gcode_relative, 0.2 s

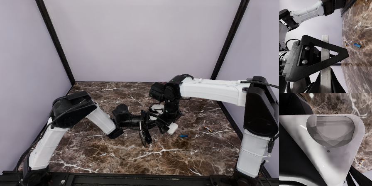R 217 -135 116, -2 0 -100, 74 -67 -2, 77. L 235 -100 143, -1 -99 11, 10 -11 -99, 17. Camera -176 -18 657, 77 3 -64, 3 -100 -1

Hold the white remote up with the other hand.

T1 G91 G1 X0.2 Y0.1 Z-0.3 A-0.2 B0.0 C0.1 S77.8
T2 G91 G1 X-5.7 Y-2.2 Z8.3 A-1.2 B-1.1 C-1.0 S0.0
